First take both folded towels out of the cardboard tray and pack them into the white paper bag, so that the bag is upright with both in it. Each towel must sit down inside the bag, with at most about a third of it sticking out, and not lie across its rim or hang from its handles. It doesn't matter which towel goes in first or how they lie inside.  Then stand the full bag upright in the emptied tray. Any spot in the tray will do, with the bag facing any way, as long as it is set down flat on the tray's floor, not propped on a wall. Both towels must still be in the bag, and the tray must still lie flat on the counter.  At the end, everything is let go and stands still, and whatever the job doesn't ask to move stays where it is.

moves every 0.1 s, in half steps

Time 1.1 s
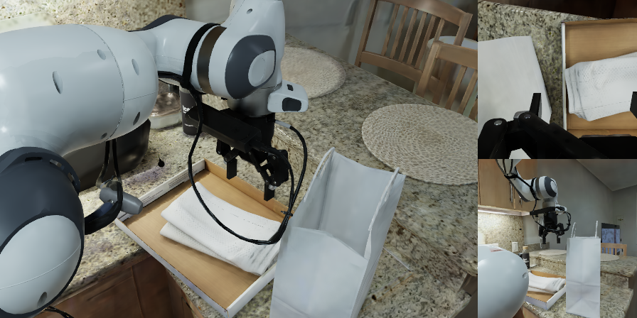C539 R508645403498599488429507570090e447562309

R482516518502498496493
R464530537507498493493
R448544555509496487495
R453542548507498489500
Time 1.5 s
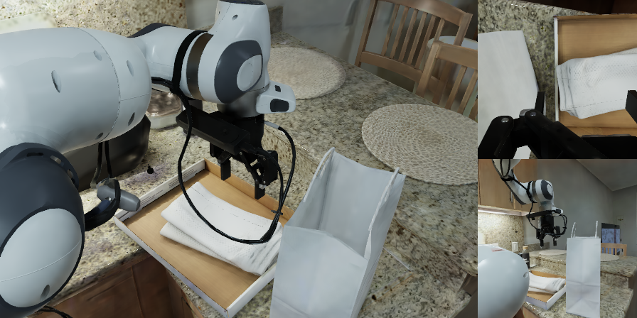C539 R504647408500600490428507569083e447562310

R451542548507498489493
R455544548509500487493
R452548556509498485494
R462540545507500487500
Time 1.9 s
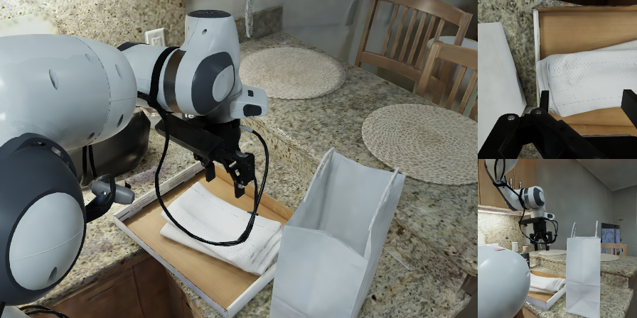C539 R495655416506600495427507568076e446562311

R460542544507498485493
R459542548509498485493
R454548556510498483493
R462540545507498487500
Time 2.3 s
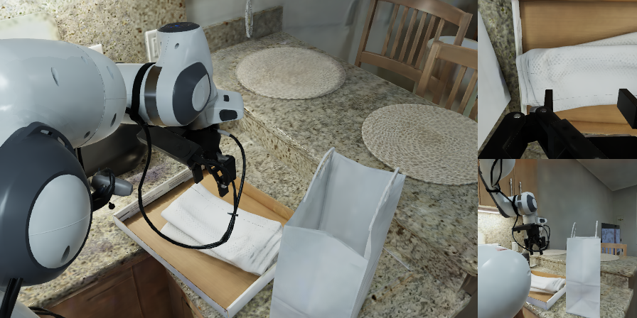C539 R488661424512599500426509567068e446562313

R461542547507498487493
R461542553509498485493
R454546558510498483495
R459540548509500487500
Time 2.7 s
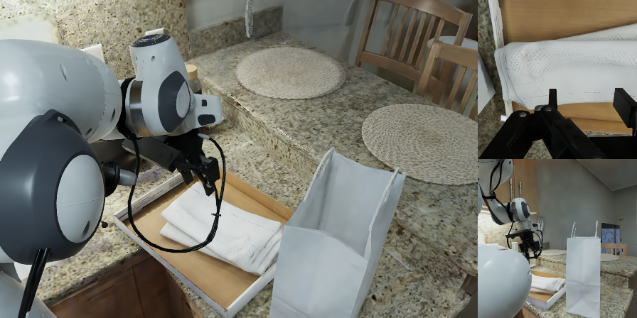C539 R481667431519598504426512566061e447562317

R457542550509498489493
R459544554509498487493
R452548560511498485495
R459540552509498489500
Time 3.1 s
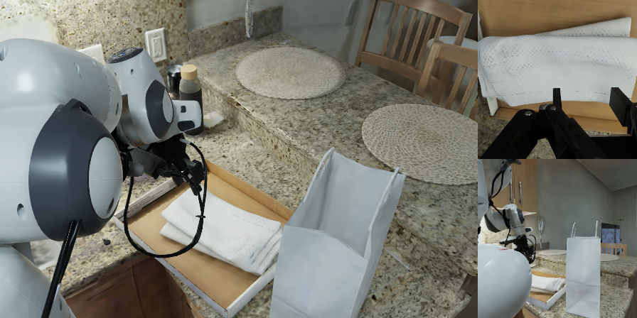C539 R474674438525596508425514565054e450563323

R454540556509498491493
R454538562509498489493
R451542570511498489495
R454538562509498491500
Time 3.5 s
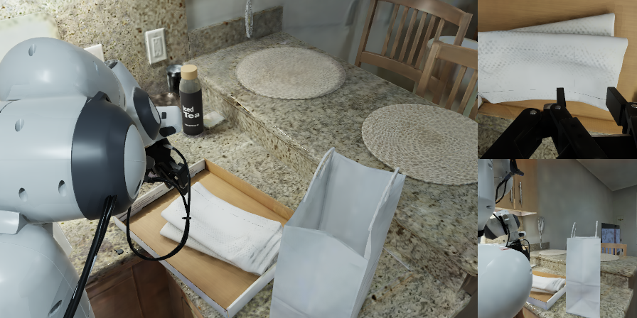C539 R467680445531594513425516564047e453565329

R458536558509498493493
R467528553509500495493
R471524549509500495495
R474520544507500495500
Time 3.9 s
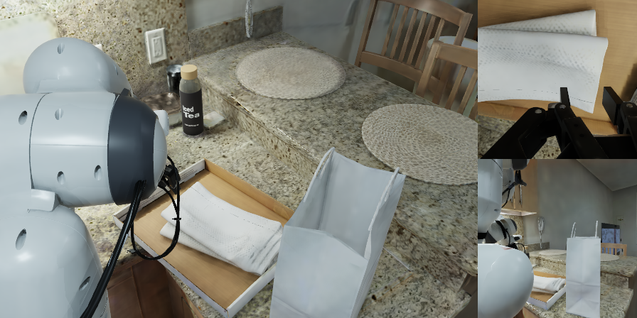C539 R462684451534593516425517563040e457567336

R476516538506500497500
R481512532504500496500
R487510527
R490508525504500496500
